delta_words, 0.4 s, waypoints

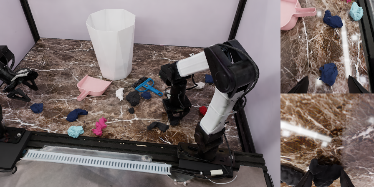R 144 747 637, 2 100 -5, 97 -1 22, 44. L -456 676 709, 61 79 -9, -13 -1 -99, 64. Camera 767, 0 69 72, 100 0 0

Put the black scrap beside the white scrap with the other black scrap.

R left 4 down 2 away 8 tipaway 3 tipleft 1 close 7 L close 1
